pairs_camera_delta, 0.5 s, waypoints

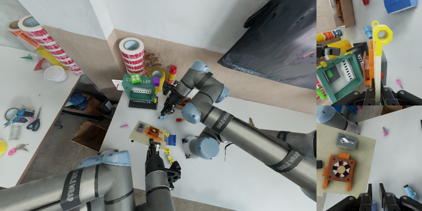R 29 46 567, -50 69 52, -1 -61 79, 16. L -36 184 482, -17 -40 90, -35 88 32, 8. Camera 762, 7 -38 -92

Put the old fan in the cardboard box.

R: position x=-73 y=+43 z=-52 rotation rx=-20.5 ry=+9.9 rz=-6.6 grip=+1 | L: position x=+0 y=+0 z=+0 rotation rx=+0.1 ry=+0.0 rz=+0.1 grip=-8
